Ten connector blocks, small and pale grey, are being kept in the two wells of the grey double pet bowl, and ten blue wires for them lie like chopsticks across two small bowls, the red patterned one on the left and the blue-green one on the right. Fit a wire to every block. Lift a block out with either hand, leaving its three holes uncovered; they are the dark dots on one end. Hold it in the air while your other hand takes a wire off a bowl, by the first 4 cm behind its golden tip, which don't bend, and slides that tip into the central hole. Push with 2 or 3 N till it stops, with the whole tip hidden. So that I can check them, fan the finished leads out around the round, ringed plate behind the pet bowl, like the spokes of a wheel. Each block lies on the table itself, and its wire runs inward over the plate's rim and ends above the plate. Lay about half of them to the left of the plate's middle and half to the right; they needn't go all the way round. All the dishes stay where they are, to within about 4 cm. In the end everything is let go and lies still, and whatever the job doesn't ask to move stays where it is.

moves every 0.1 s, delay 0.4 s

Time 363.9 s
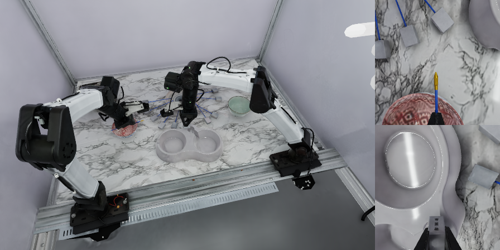C553 R503673382488596476493524597015 L446671383534590528530518406001

R510484510490528499490 L527501533522525501499
R505484512491528500490 L527500533522525501499
R493484513493524502490 L528499532522525501499
R484485513495520504490 L528498532522525501499
R484485509497513505490 L533496537521524500499
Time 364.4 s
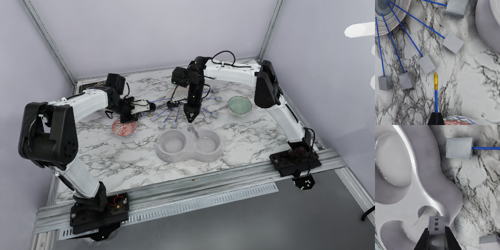C553 R508672386486594470527533591015 L453670392540583538505539408001

R487490505498508504490 L537494542520522500499
R495500501497505501490 L531495535516517499499
R498503500497503500490 L537496524512515498499
R498503500498502500490 L542498514508514498499
R498501501 L546498512507513498499
